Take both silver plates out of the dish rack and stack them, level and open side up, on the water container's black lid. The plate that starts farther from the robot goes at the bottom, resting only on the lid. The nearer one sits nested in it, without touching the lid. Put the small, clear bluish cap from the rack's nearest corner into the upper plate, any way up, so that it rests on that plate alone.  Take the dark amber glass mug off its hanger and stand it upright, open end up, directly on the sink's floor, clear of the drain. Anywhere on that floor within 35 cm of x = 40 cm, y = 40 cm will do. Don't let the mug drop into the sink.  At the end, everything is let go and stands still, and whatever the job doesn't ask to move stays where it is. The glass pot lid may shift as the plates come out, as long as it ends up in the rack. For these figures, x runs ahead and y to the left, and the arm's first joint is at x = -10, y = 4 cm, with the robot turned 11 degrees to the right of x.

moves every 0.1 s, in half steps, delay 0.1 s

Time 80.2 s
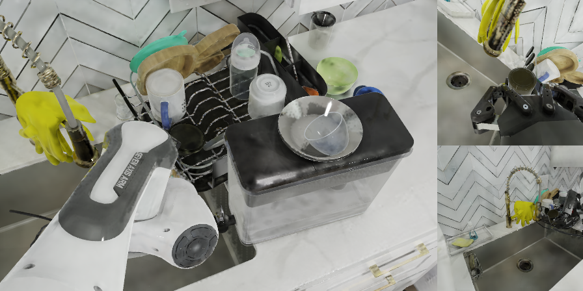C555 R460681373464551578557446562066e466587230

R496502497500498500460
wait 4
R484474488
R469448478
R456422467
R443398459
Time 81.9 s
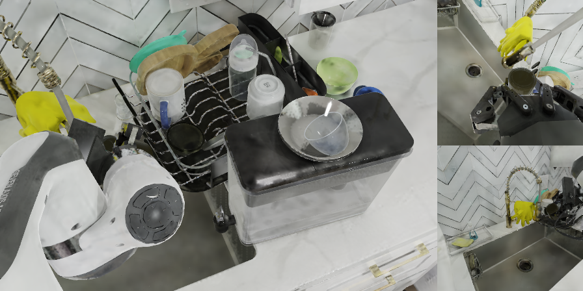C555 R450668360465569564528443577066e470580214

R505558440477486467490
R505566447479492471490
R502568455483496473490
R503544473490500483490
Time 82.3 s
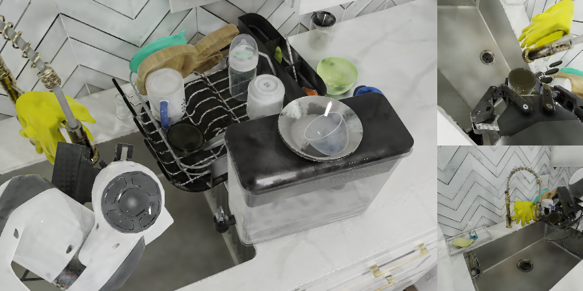C555 R450679352473581552513449585066e471580213

R504546479490500483490
R506550485491502480490
R506562483488502475490
R503546489493502479490
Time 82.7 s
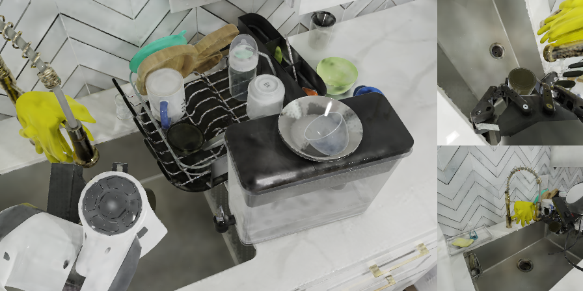C555 R450690346480587544504456590066e470581215

R500550488493502479490
R499554489493500479490
R497562486491500475490
R498548492494500481490
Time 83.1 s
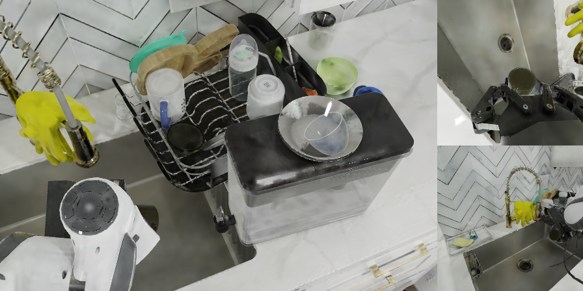C555 R450703341491593536496464593066e467582220

R499552489493500479490
R499554489492500477490
R499564487490500474490
R498546492494500481490
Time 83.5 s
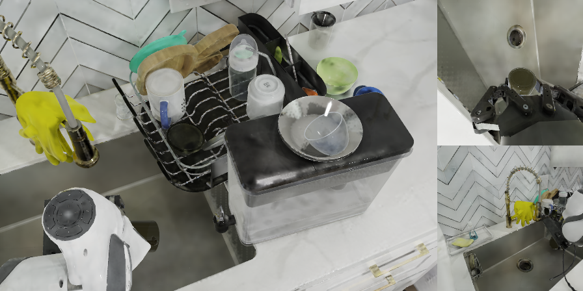C555 R450713337500595530491470595066e464585224

R495550496493500479490
R494554497491500475490
R494562497489498472490
R480568502485498469490
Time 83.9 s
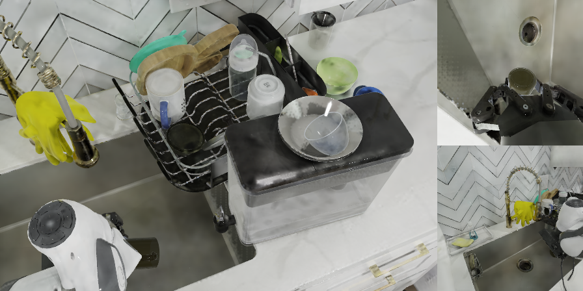C555 R449724332510597523486479597066e458588229

R472570507483496466490
R469560515487496468490
R456554524486496467490
R448550527485496465490
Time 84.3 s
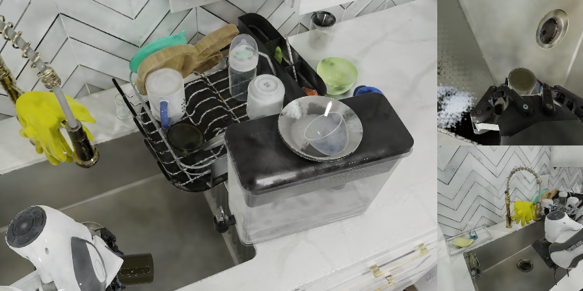C555 R445736328523597512480493598066e449595235

R449540531487496468490
R437540535487496468490
R433542535486496467490
R435538536487496468490
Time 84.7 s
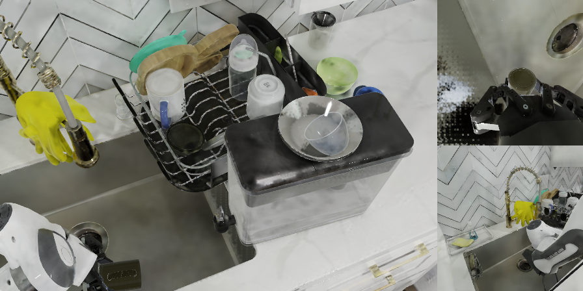C555 R438745326536593502477507597066e438604240

R432542538487496468490
R436542538489496472490
R443538537491496475490
R454528537494498481490
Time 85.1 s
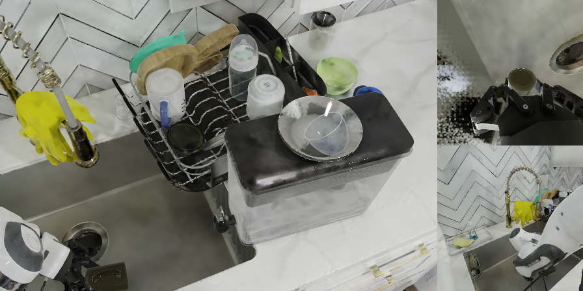C555 R429753327549587494475521595066e429617245

R467524535499500487490
R476518532501502490490
R483514528503502494490
R488504523504504495490
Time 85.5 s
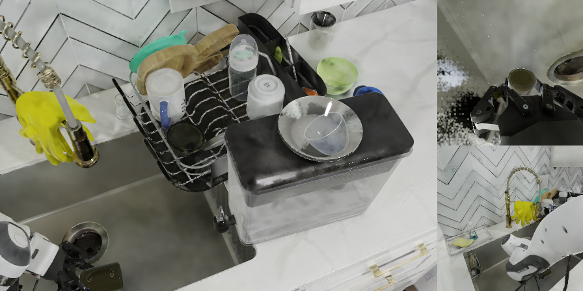C555 R426759328555583492475526593066e425627248

R488502520505504497490
R489500518504504500490
R489500518504504500490
R489502518505504502490
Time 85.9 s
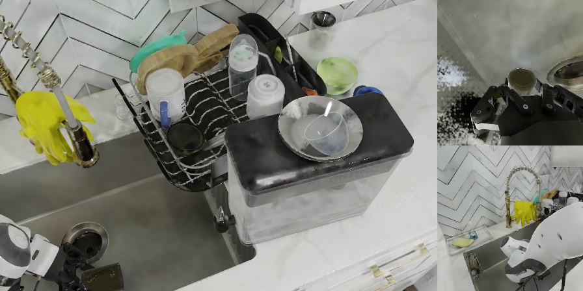C555 R425762329556582491475527593066e424630249

R489504518505504502490
R489502518505504502490
R489500518505504502490
R489500518505504502490
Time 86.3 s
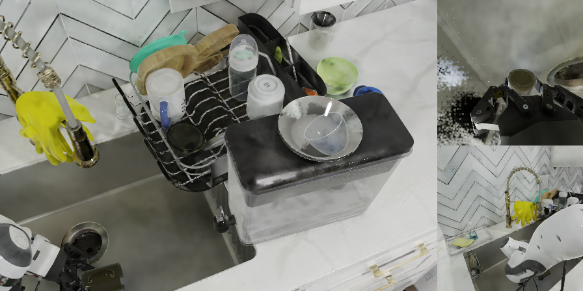C555 R425763329556582491475527593066e424631249

R488500516505504502490
R490500515505504502490
R491500512505504502490
R493500508
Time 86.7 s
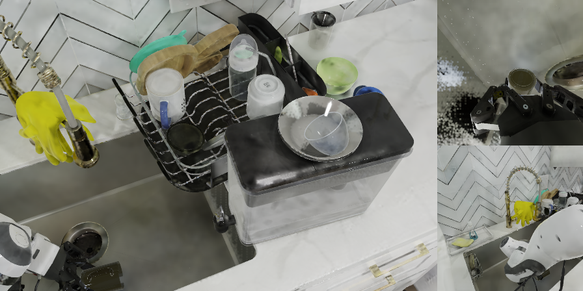C555 R425763330556583492476526593066e424632249

R494500506
R497500504
hold
hold
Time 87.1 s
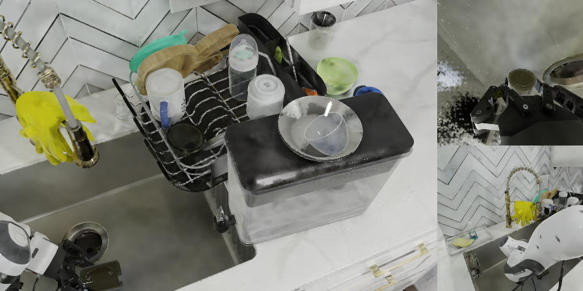C555 R424763331555583492477524594066e424632250

hold
R503498501506502515514
R504496503514504529509
R507494501515504544509
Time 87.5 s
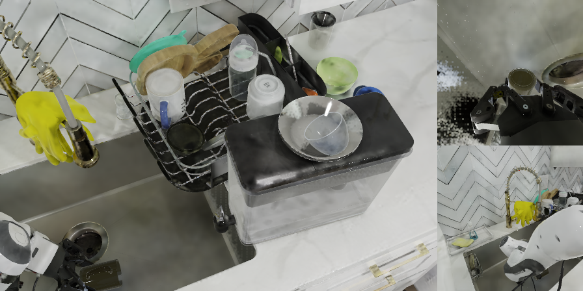C555 R423763332553584494476522595069e425631250

R516486489514506550500
R520476478508504555500
R517468472503502558500
R515464469500500557500
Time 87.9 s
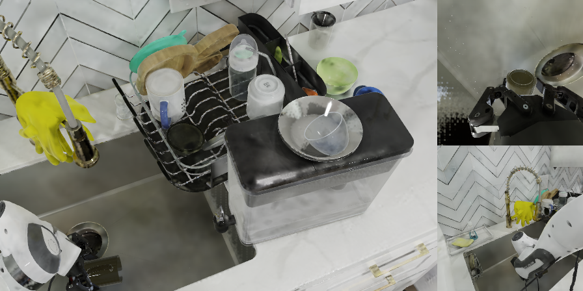C555 R424766336532595500477508597075e432625252

R513464470498498558500
R512468468495496558500
R511472471494496556500
R512476473492494555500
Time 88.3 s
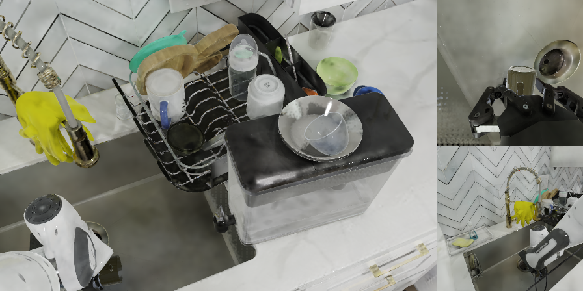C555 R425764336503600498478502598075e447617256

R514480476491494553500
R512486477491494553500
R512490477490494551500
R505496476488492552500
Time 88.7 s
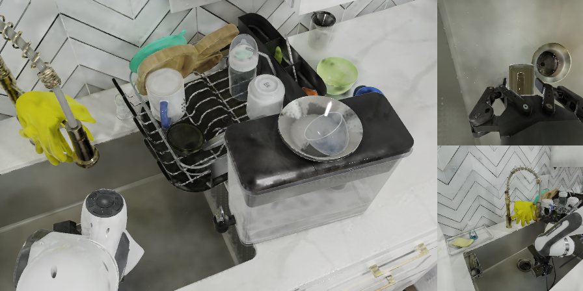C555 R428762336471596494479500598075e467616260

R501502477486492553500
R495504482489492538500
R491506489495492524500
R485506490497492511500
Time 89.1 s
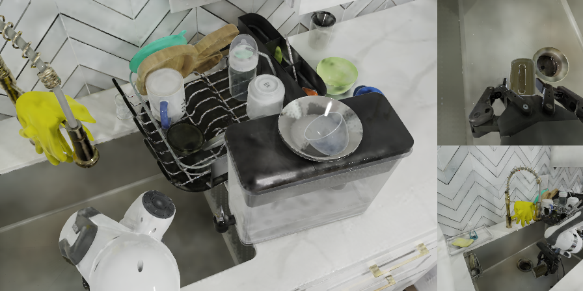C555 R430762334453588489479500598075e480619262

R477502488498492505500
R478500485499492503500
R487500484498494501500
R495500487
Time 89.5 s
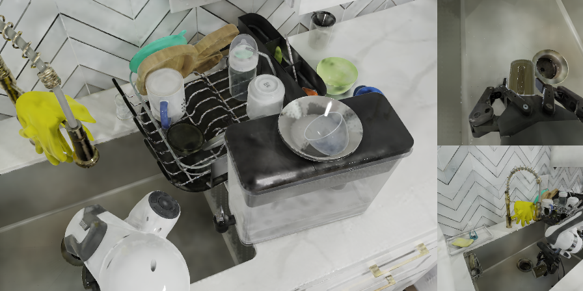C555 R428762334450586488477500597075e482621262

R501502490
R505502493
R508502493
R507500496
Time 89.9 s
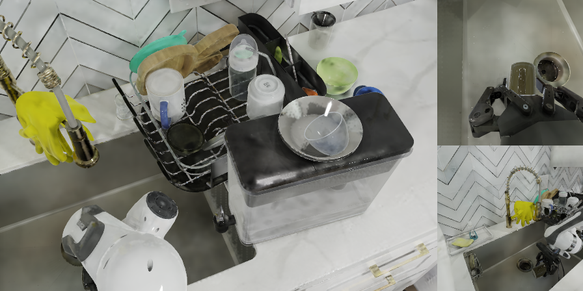C555 R427762333450586487476500597075e481621263

R505500497
R503498498
hold
R499496498
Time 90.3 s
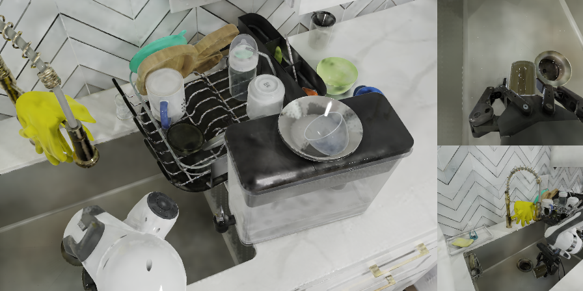C555 R428762333450586487476501597075e481621263

R499496498
R499496498
R502496499
R502496499
R502496499
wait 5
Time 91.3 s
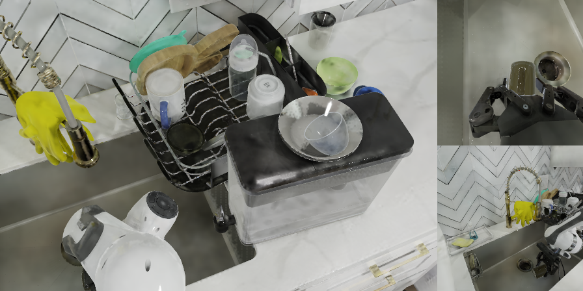C555 R428762333451586487475501597075e481620262

hold
hold
R500500500500500500460
R500500500500500500460
R500502500500500500460
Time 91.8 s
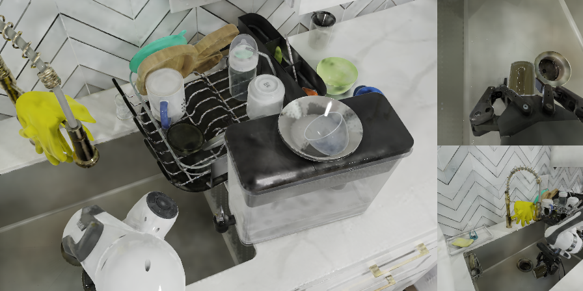C555 R428762333451586487475501597070e481620262

R500502500500500500460
R500502500500500500460
R500502500500500500460
hold
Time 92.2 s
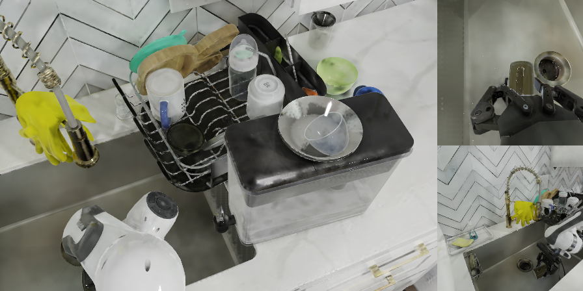C555 R428762333451586487475501597068e480620262

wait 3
R504484503503502485490
R507466505506502469490
R511454508510502456490
R508444510512502448490
R506448510513502445490
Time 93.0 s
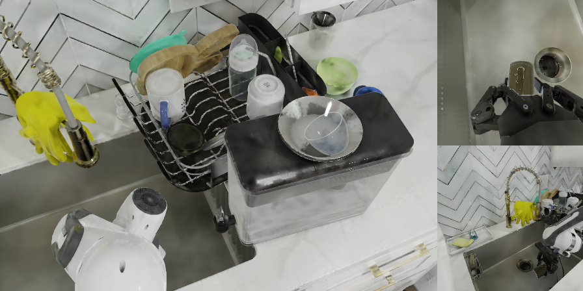C555 R429760333461592488477503597068e475616260

R511458512513504445490
R517470514514504447490
R520480516514504447490
R521486518515502448490
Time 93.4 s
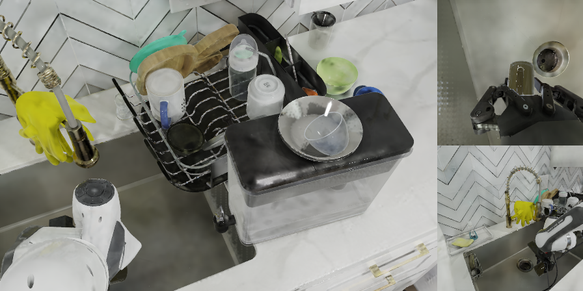C555 R430755334488599492479505598068e460610255

R518488520515502448490
R515488519514502447490
R513488520512502448490
R511490524511500446490
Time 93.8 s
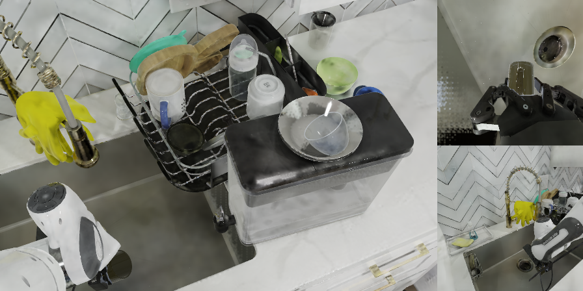C555 R434753335513599498483504598068e448609251

R510494531511500446490
R512500537513500445490
R511504540513498445490
R512510542512498443490
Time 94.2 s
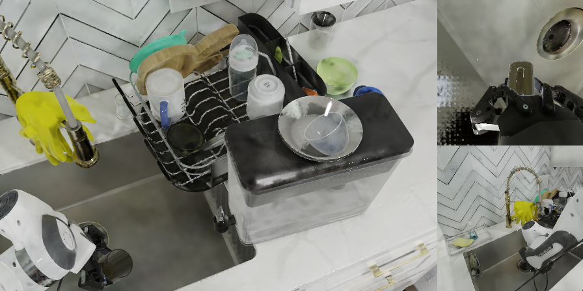C555 R436750334538593501486504599068e437612247

R511514544512498443490
R509518545513498442490
R508520548513496442490
R508520548513496442490
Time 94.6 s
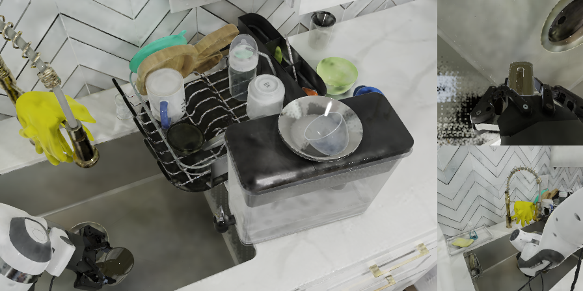C555 R439751336560580503489504599068e427621246

R508518548513496440490
R506522547511496446490
R502524545510494453490
R498524542509492463490
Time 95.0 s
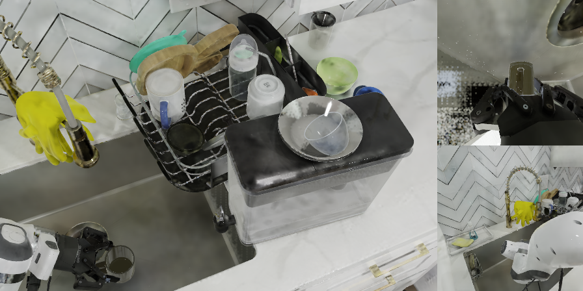C555 R442752338578563505492502600068e419634245

R495524537506492474490
R495522532504492482490
R493522529502492487490
R493520524502494492490
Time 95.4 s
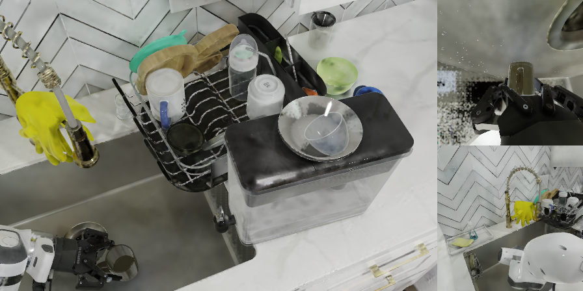C555 R442755340584554506492501600068e416643246

R494516522502494492490
R495512519501494493490
R494510517499494494490
R495510516500494496490
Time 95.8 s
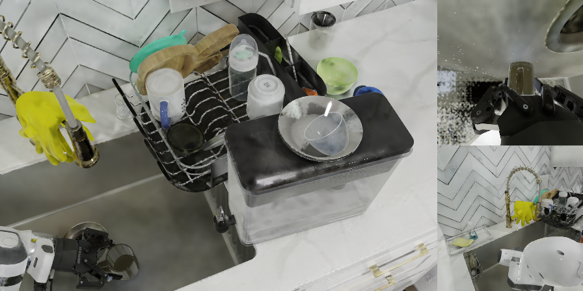C555 R442756341585553507492500600068e415646246

R495510516500494496490
R496510514500494496490
R496508509
R497506504
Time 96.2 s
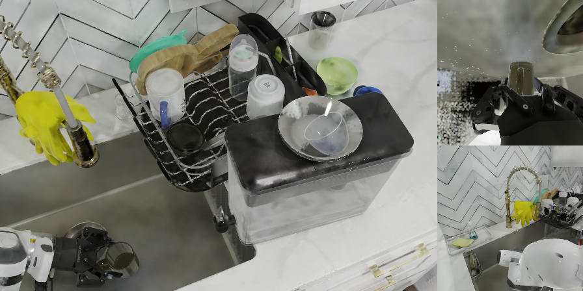C555 R442757342586551509490500599068e415648247

R498504501
R497500499
hold
hold
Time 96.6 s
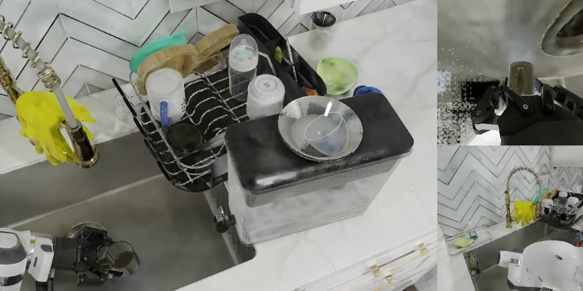C555 R442758343586550510489500599068e416649247

R500500496
R500500496
R500506496
R500512496
R500512496
R500512496
R500512496
R500512496
R500512496
R500512496
R500512496
R501510497
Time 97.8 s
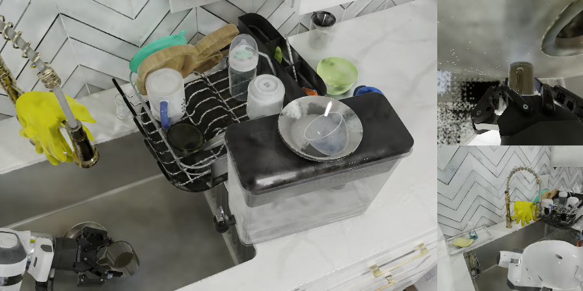C555 R442758343586550509489500599066e416649247

R500508500
R500508500
R485492497500500500521
R468476495500500500521
R453458494501500502521
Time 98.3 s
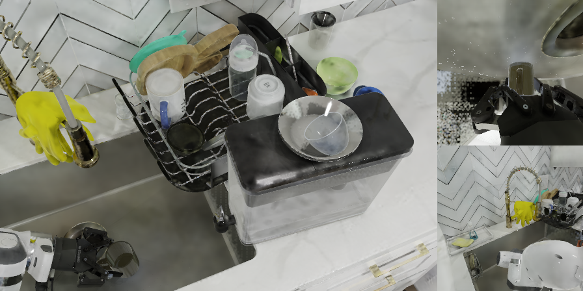C555 R441758343586551509489500599070e416649247

R442440495501500502514
R442412495500500504505
R445392492498498508500
R454362491495496516500
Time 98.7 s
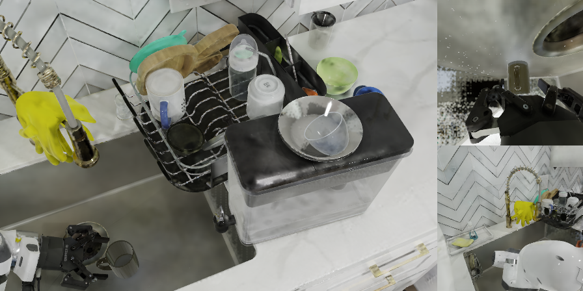C555 R434753343585551511487499599088e415647246

R465340487493492524500
R478322480491490528500
R492364477492492523500
R496366472491490525500
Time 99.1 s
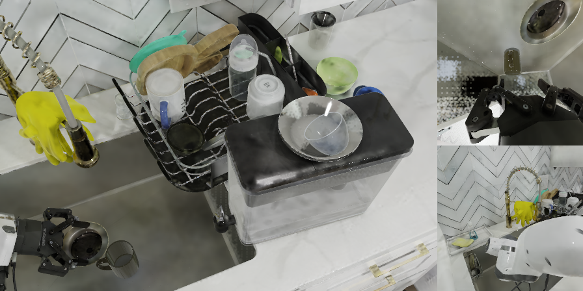C555 R426734345580559513485499599088e416633242

R503414473494490517500
R507448476494492510500
R511472478496494505500
R511488482498494501500
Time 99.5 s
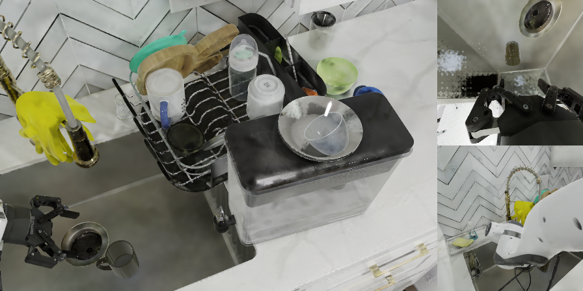C555 R425722343574566513483500599088e420620239

R509492488
R509488491
R507482492
R506482494
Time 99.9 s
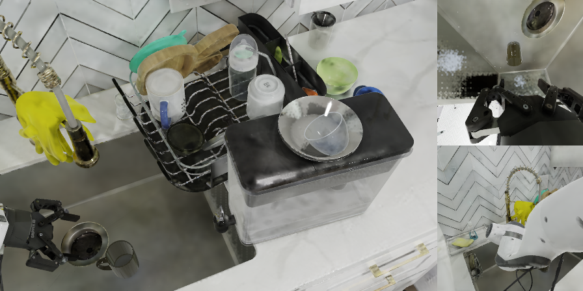C555 R426722342574566514481500598088e420618237

R505488497
R504494500
hold
R501504502
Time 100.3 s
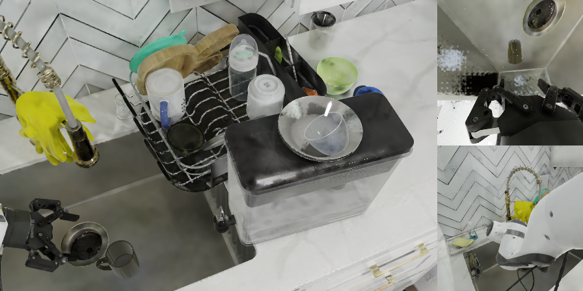C555 R426720341573566515480500598088e421616236

R497504504
R497504504
R497504504
R497504504
R497504504
R497504504
R497504504
R497502504
R497502504
R497502504
R497500504
